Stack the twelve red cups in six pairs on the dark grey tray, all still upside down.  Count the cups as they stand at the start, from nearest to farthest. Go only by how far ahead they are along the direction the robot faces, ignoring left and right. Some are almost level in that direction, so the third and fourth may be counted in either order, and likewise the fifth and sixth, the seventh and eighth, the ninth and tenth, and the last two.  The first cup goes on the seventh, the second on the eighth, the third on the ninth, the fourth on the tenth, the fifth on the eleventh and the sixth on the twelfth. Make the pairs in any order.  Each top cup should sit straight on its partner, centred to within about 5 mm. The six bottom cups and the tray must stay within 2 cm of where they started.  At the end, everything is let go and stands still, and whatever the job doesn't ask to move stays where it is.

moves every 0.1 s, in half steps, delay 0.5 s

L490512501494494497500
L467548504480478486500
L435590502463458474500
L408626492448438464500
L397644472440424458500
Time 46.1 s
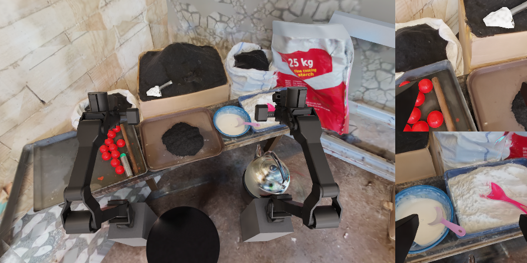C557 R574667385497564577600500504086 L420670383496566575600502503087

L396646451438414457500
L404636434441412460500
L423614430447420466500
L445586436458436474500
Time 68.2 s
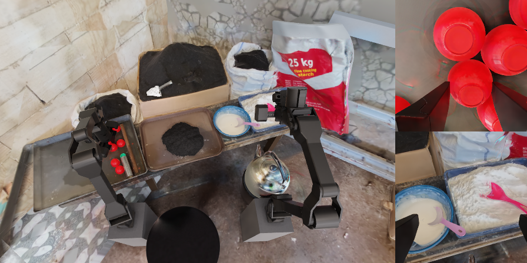C557 R574667385497564577600500504086 L391730376500600499512501599034

L500474506
L500474508
L499478510
L500486508
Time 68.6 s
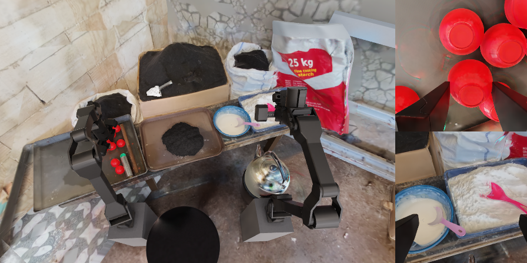C557 R574667385497564577600500504086 L391726375500600498512502599034

L500496503
hold
hold
L500498506
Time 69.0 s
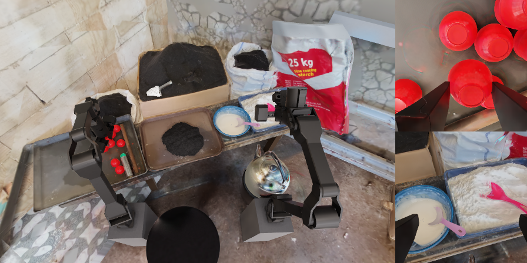C557 R574667385497564577600500504086 L391721377500600499512501599034

L498494518500492500500
L495490535500482500500
L494490548501474499500
L495488558503468500500
L495490564503466500500
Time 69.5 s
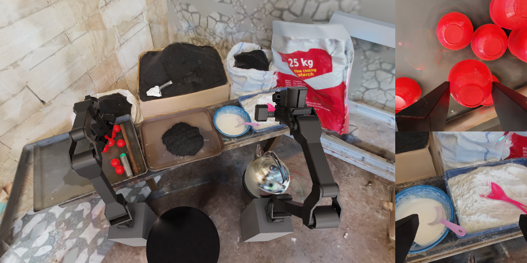C557 R574667385497564577600500504086 L391720377500600499512501599034

L497492562501464499500
L498494558501464499500
L501498552501466499500
L502500542501470499500
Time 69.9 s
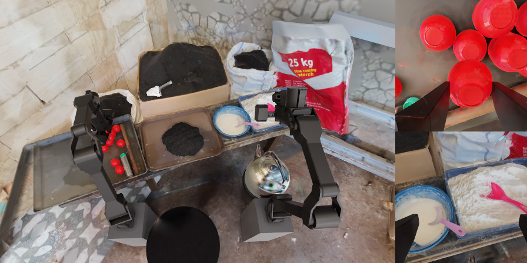C557 R574667385497564577600500504086 L390718385500600499499501600034

L503502531501478499500
L500500520503486500500
L501500510
hold
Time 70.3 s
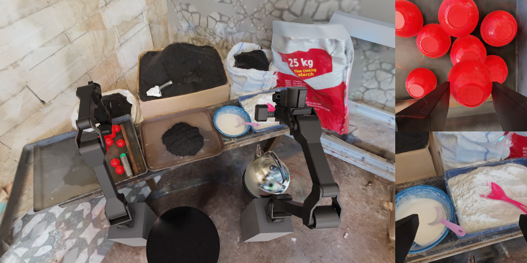C557 R574667385497564577600500504086 L389717396500600500474500597034

hold
hold
hold
hold
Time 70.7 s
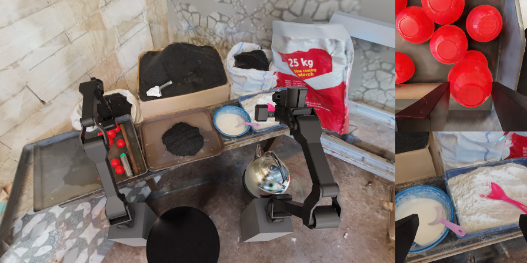C557 R574667385497564577600500504086 L390718402500600501461499592034

hold
L501506504
L501514510
L500522511
L500522508
L500514503
L500514500497500500500
L500518500
